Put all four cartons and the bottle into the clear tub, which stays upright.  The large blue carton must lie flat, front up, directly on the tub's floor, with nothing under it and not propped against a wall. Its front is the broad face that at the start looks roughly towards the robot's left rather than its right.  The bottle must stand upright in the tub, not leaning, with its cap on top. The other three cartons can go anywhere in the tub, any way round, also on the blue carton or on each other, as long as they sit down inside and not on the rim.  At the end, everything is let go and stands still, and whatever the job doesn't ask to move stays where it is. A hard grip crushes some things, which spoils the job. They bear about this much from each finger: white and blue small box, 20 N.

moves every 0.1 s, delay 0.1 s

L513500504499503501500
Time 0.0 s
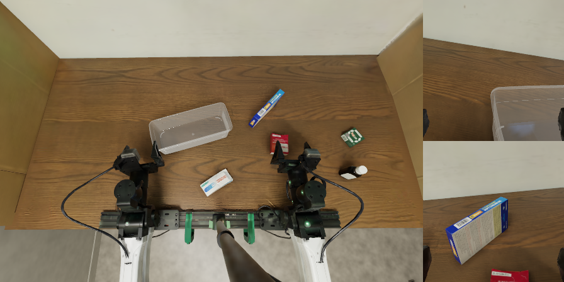C572 R567666301499510599599511500094 L439667300490514599599488511094

L527500509497507502500
L534500511496508503494
L531498511497506503494
L529491512499504503493
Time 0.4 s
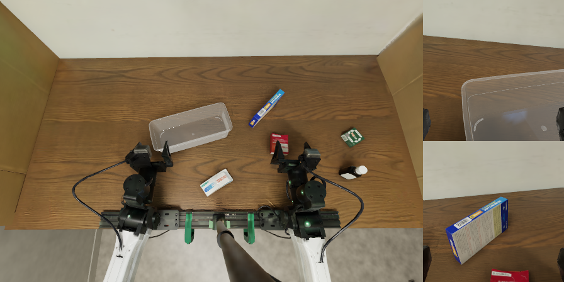C572 R567666301499510599599511500094 L450670303503520598600491499090

L529487513500504502495
L530484514500504501494
L531482515501505501500
L533482516501506500495
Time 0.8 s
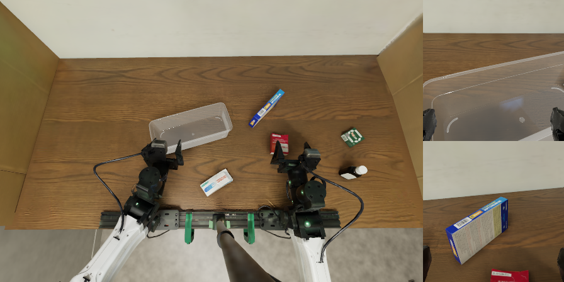C572 R567666301499510599599511500094 L462672306512526596599496489082

L535482516501506500500
L537483516500507500495
L538483516500508500500
L538483517501508499500
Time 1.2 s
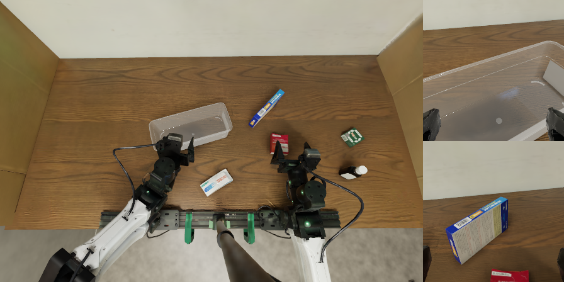C572 R567666301499510599599511500094 L474674310520533592598499479076

L541483517501509499500
L543486516500510499495
L544486516500511499495
L545487516501512499500
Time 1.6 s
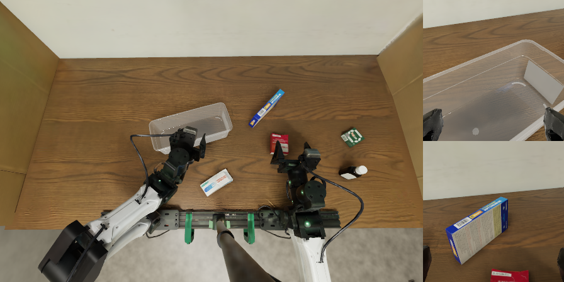C572 R567666301499510599599511500094 L486674314527537589596501471071

L546488516501512499500
L547490515500513500500
L547490515500513500500
L548490515500513500495
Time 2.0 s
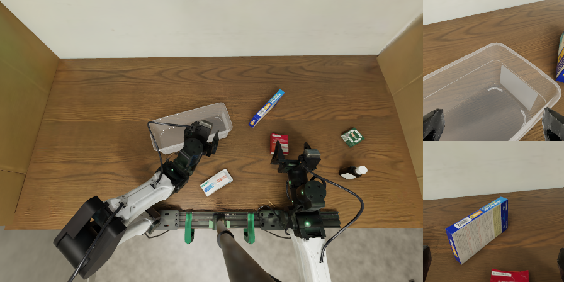C572 R567666301499510599599511500094 L500676319537542583591502459070

L548492514499513500500
L547495513499513500500
L546496513498513501500
L546498513498513501500
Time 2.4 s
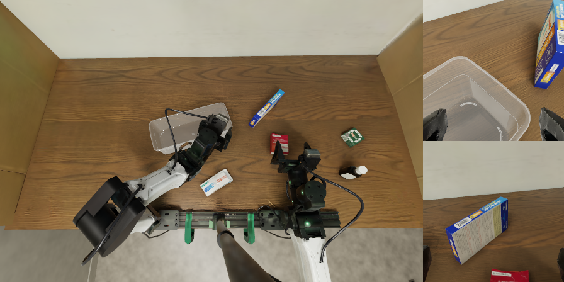C572 R567666301499510599599511500094 L513678323545547576586502449066

L547497513499514500500
L545497512499513500500
L540497509499512500500
L535495508500511500500
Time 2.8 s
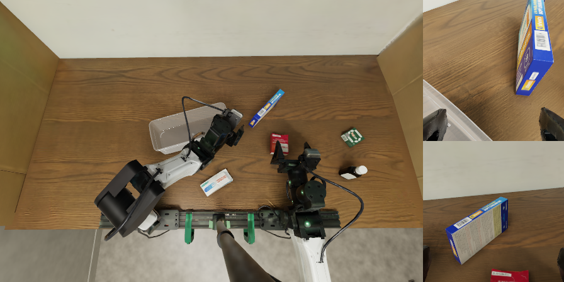C572 R567666301499510599599511500094 L525681327551551569580501439066

L526492505501508499500
L523492505501507499500
L521493505500506499500
L521493505501506499500
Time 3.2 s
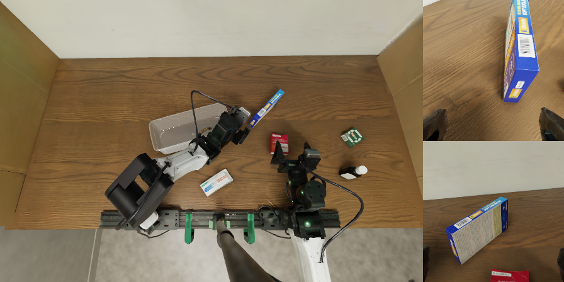C572 R567666301499510599599511500094 L530682328555553565576501435066

L520493505501505499500
L519493504501505499500
L518492504501505499500
L517492504501505499500
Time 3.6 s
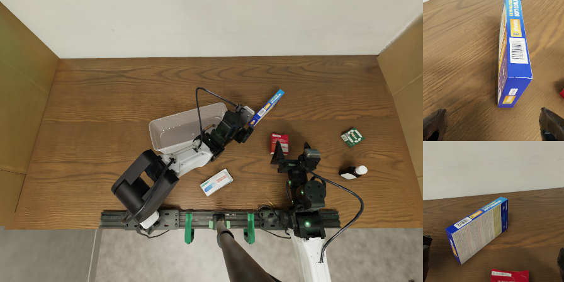C572 R567666301499510599599511500094 L534683329556554562574501433066

L517492504501505499500
L514492504501504498500
L512492503502503498500
L510491502502502498500
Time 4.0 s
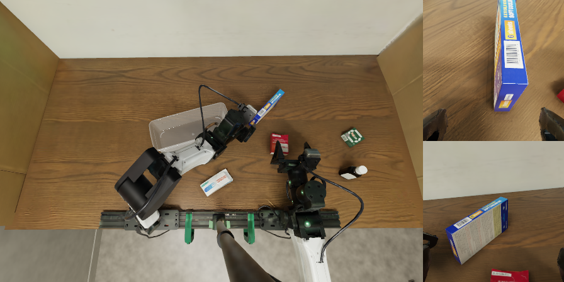C572 R567666301499510599599511500094 L535683330557555561572501431066

L510490503502502498500
L510490503502502498500
L509490503502502498500
L507492502
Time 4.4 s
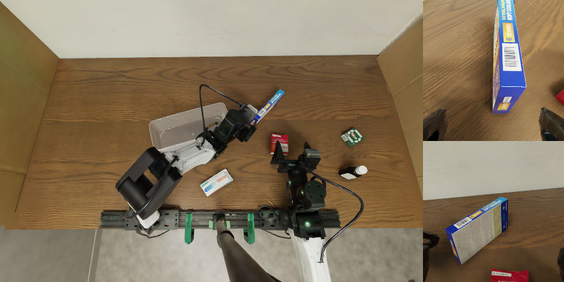C572 R567666301499510599599511500094 L536683330558554561572501431066

L505496500
L503499500
hold
hold
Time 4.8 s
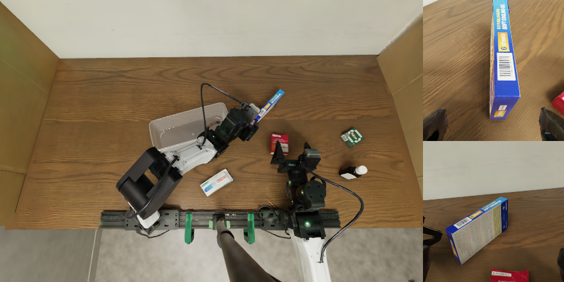C572 R567666301499510599599511500094 L538681330559553560571501430066

hold
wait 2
L510505505495499505500
L520511510490499510500
L527514516491499509500
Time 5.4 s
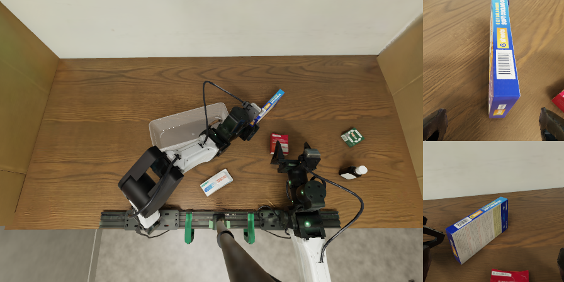C572 R567666301499510599599511500094 L541684331556561556570501429066

L526516519494498506500
L521521520497497503500
L517525521499497501500
L514525519499497501500
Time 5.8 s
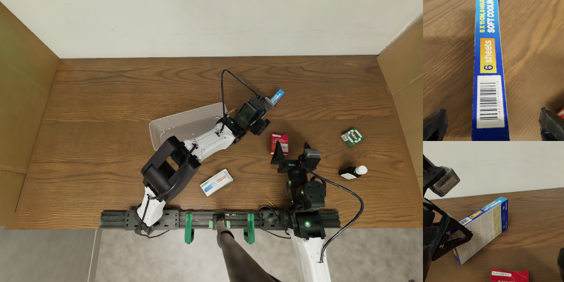C572 R567666301499510599599511500094 L549689337554566552569501428066

L513522519500497500500
L511515516500497500500
L508511514500497499500
L504506510500497499500
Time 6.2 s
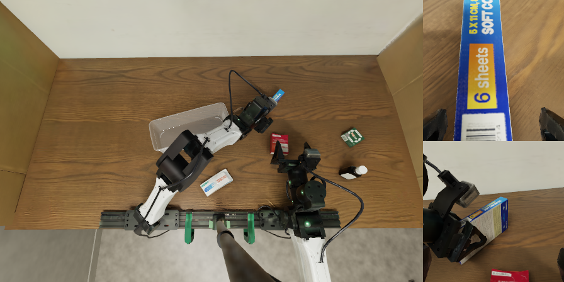C572 R567666301499510599599511500094 L554696342553567552569501428066

L500503506500497500500
L498502504500497500491
L497502504500497500491
L497502504500497500482
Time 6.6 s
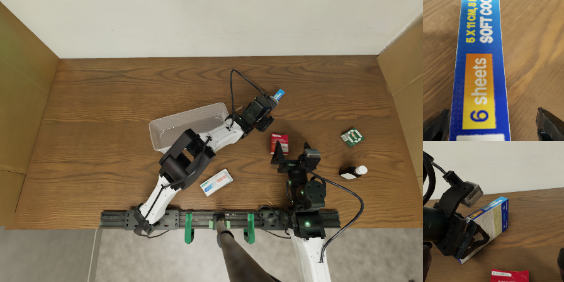C572 R567666301499510599599511500094 L556697343554567552569501428059

L497503503500497500482
L497502503500497500482
L497502503500498500482
L497502502500498501482
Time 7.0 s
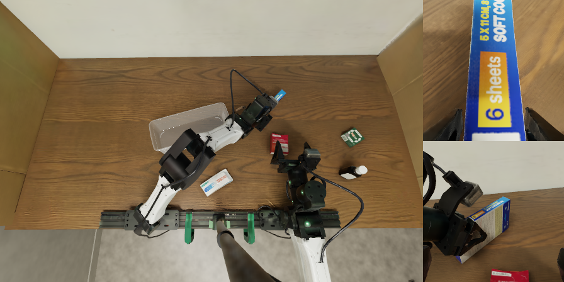C572 R567666301499510599599511500094 L556697343553567552570500429043

L498502502500499501491
L498502501501499501491
R498498502497499503500 L498487501500500501491
R495496505493497506500 L498472500
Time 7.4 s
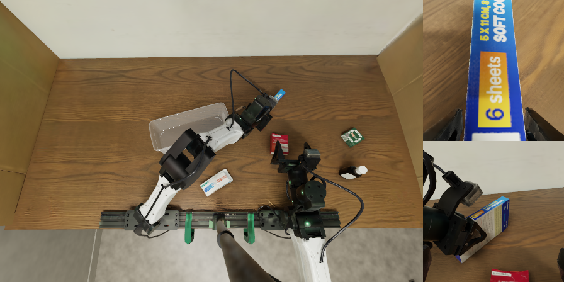C572 R567666301499511599599511500094 L555697343552567553571500430043

R492491507491496510500 L499457500
R493481505496497509500 L501455500503501498490
R493478505497497510495 L498443499507502497490
R493479506496497511495 L494430498511503497490
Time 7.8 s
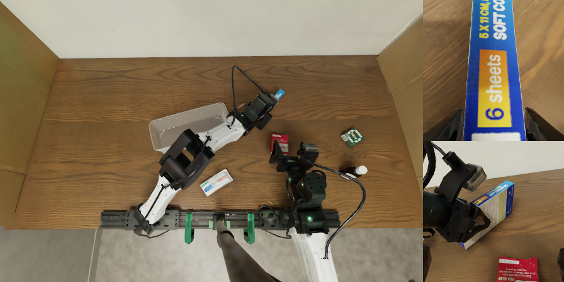C572 R565668302495523597598517501093 L554696343549571551572501430043

R492480508493497512500 L492417497514505497490
R494482506496497510500 L494426497513504496490
R496484504499498507500 L494444495509504497490
R495483505497497509500 L485455491511505501490
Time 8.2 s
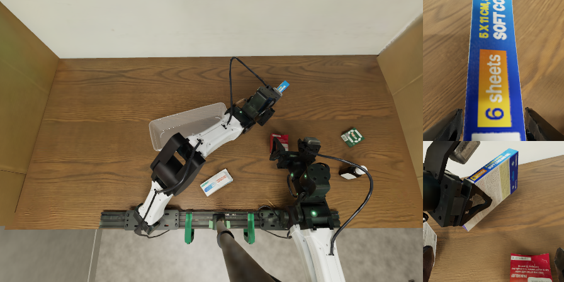C572 R563666304490531595597526502090 L553681343551566556570506429043

R492481507494496512500 L477455487515506504490
R491479508494496512500 L476448488517507503490
R489478509492495514495 L474437489521508502490
R488478510490495515495 L470437488524509502490
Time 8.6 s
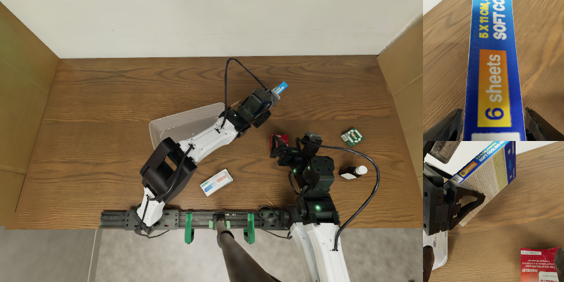C572 R561664305484539591594535501089 L548676340550563560566517427043

R490478510494496513500 L472450489520507503490
R488477510493495514500 L467458488520507505490
R487478510491495516500 L463463486521508506490
R490479510494496513500 L468469487517506505490
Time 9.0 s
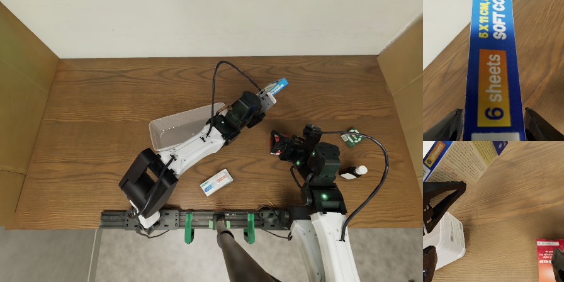C572 R558662308474551582588548498085 L539666337552551568559536428043

R489478510493495514495 L467469487519507504490
R488478509490495515495 L464471484521508504490
R486474513489494518495 L457477480521509506490
R484473514489494519500 L457479479522509506490
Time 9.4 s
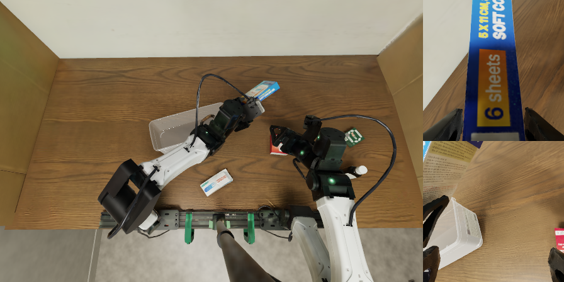C572 R556660310465558574582557494080 L529662335553542574555550432043

R484473514488493519500 L459482477522511506490
R483473513488493519500 L460487475522512507490
R484472514489493520495 L461491475522512508490
R484473513488493520495 L463492474522512508490
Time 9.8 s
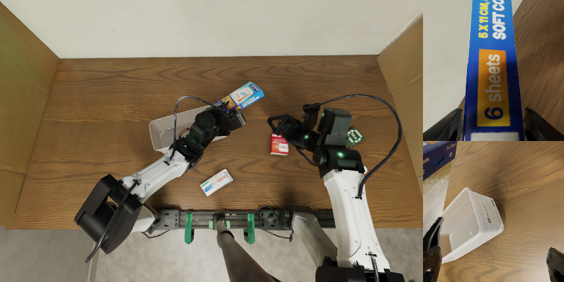C572 R551656314450564559571569485077 L515661330554529579548566442043

R485473513488494520495 L466495474521513508490
R485474513490494518500 L470496475520513508490
R489477511494495514500 L480495478516512506490
R489477511493495515500 L492494481511510504490
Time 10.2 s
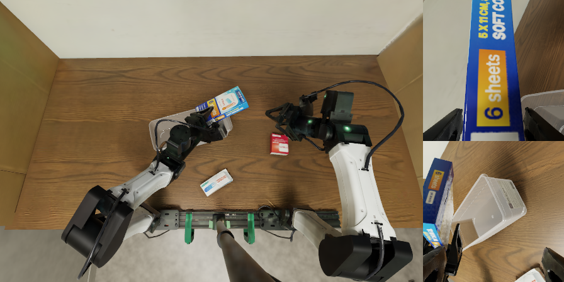C572 R547653317437563544559577475072 L502662326557519580539579453043

R488476512490495516500 L500490485507508502490
R488476514490495517495 L502488487505507500490
R489478513492495516495 L501487489505505499490
R490479511493496515500 L500489490504505499490
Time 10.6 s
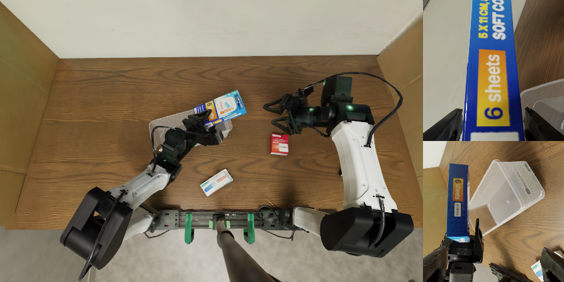C572 R544649320426560532549580465068 L501663325560517578534583455043

R494481509497497511500 L499489490503504499490
R495483508498498510500 L500491492503503499490
R495483508498498509500 L500495495
R495483509497497510500 L500502498
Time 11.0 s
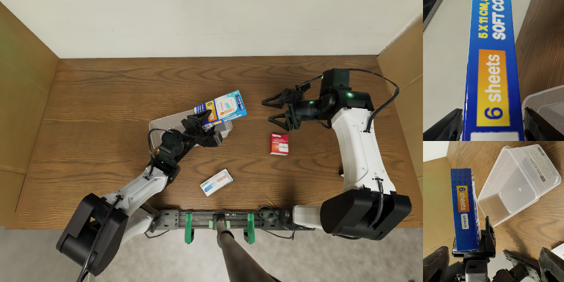C572 R541646321419554524542581459067 L501660322563514576534584457043

R494484510496497510500
R495486509498497509500
R497487507501498507500
R498488505503499505500
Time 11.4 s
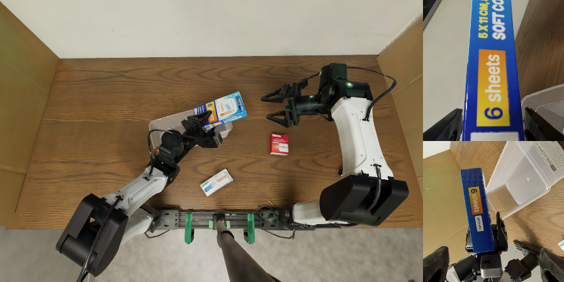C572 R540645323416550519537580453067 L501660322564514576533584457043

R499489504504499503500
R499490504503499503500
R500490504503499503500
R500493504503499502500
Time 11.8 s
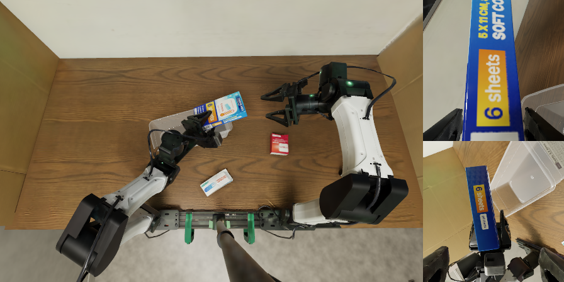C572 R540644323415548519536581454067 L501660322563514576533584457043

R501497502
hold
hold
hold
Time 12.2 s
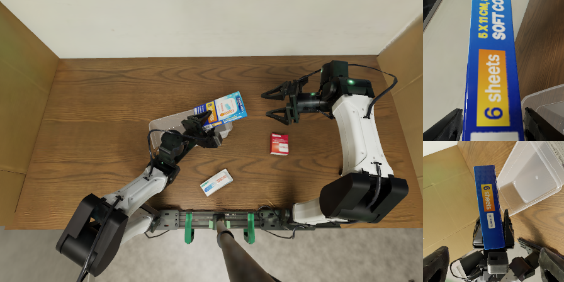C572 R540642324414547519535583456067 L501660322563514576533584457043

hold
hold
R489505503501501500500
R478509505503501500500
R470515502500501500500
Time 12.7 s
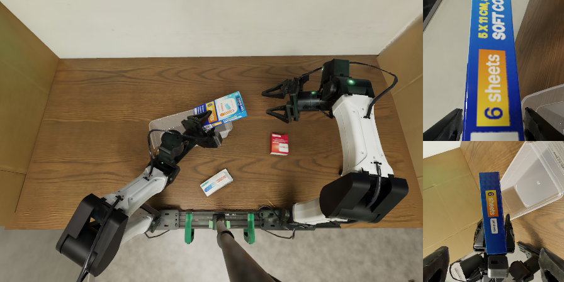C572 R539643327414546522535585461067 L501660322564514576533584457043

R463516494496501500500
R465514495497503499500
R466515496497504499500
R471516496496504499500
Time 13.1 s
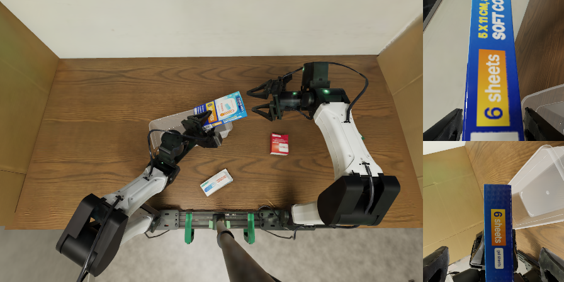C572 R528647330413543523535588467067 L501660322564514576533584457043

R475516496494504499500
R481514496494504498500
R484513497495504498500
R490511497496504498500
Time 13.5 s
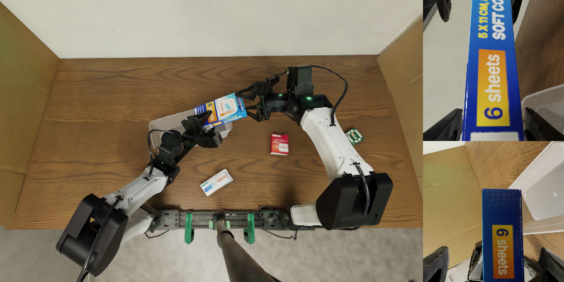C572 R520650331413543523534588465067 L501660322563514576533584457043

R495511496496503498500
R497509495497503498491
R497508495498502498491
R497508495498502498482
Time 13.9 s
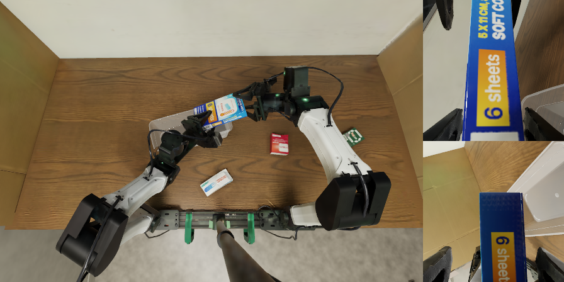C572 R519651331413543524533587463061 L501660322563514576533584457043

R497507495498502498482
R498504496499501498482
R500499497501501499482
R500497498502500499482
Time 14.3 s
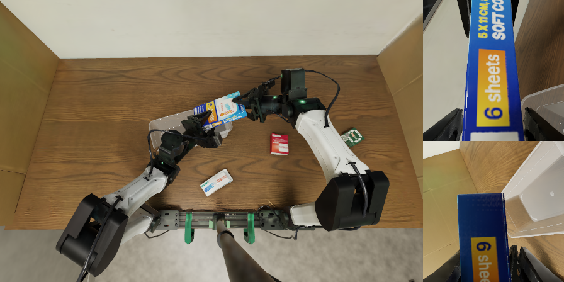C572 R518653330414545524534585461033 L501660322564514576533584457043

R500498498501500499482
R500500499500500500483
R500500499500500500484
R500500499499500500491
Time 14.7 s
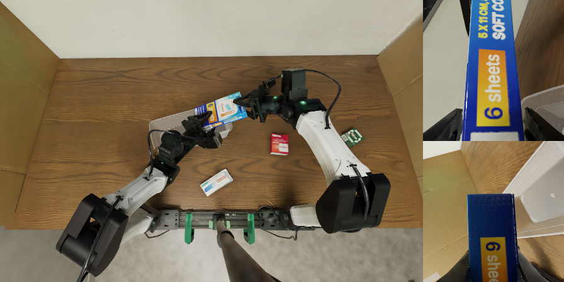C572 R518653330414545525535586462025 L501660322564514575533584456043

R500500499499500500491
R500500499500500500491 L499499501500499500533
L499499501500499500533
L500499500500500500519
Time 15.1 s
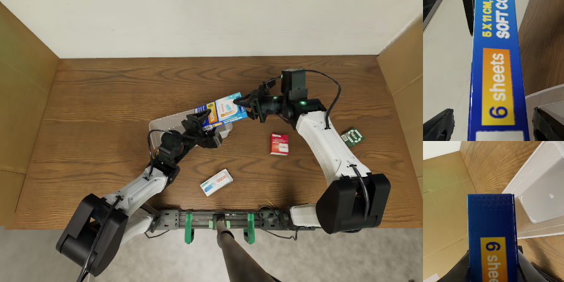C572 R518653330415546525535585462024 L501660322563514576533584457065

R499496499
R499496499 L502499499
R499496499 L502499499
R499496499 L493498488
R499496499 L483496477
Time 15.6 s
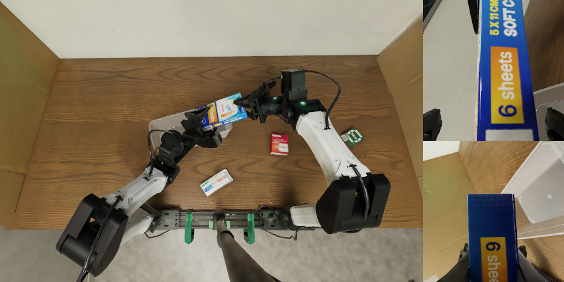C572 R518654330415547525535585461024 L500660322562514577534584457075

R499497499 L475495467
R499498500 L475496464
R499498500 L474499467499502500500
L472502470
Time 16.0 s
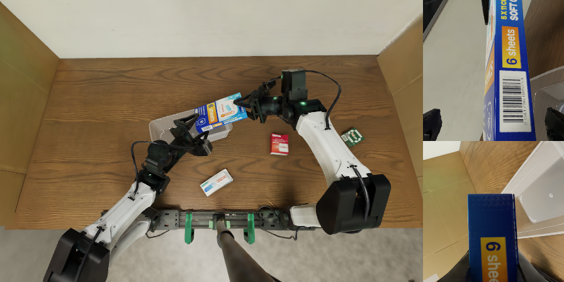C572 R518653330415546525535586462024 L490657313561514578535583458075

L468504479497501499500
L467506486495501498500
R487500500505497499490 L468509491493501498506
R474500499510495498490 L469510491493502498506
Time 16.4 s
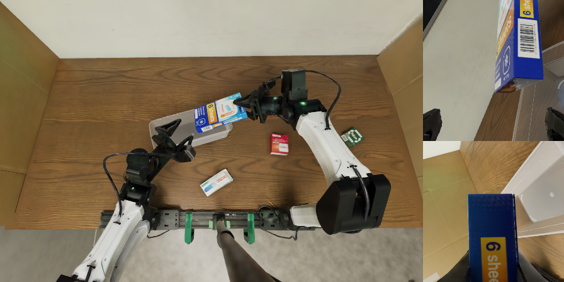C572 R518653329414546525535586462024 L477656310556515582539582458076

R464502498514494497490 L470509491493503497505
R465507497513495495490 L471506491494503497500
R468510498513496494490 L472503492495504498500
R469510501515497494490 L473497493497504498500
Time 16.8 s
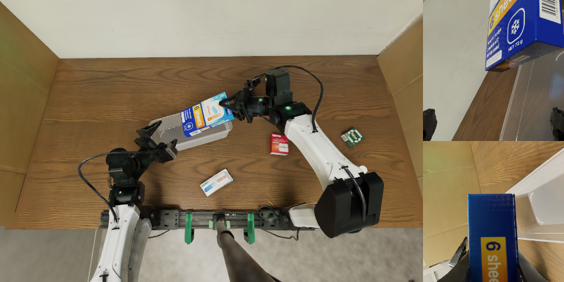C572 R505651327412542522538590480024 L462661309549523584546575452082

R469512502516497494490 L473492495499504499505
R468515503515497493490 L472493495498504499505
R468518504515497492490 L471495496498504499505
R467520507515498492490 L470494497499504499500
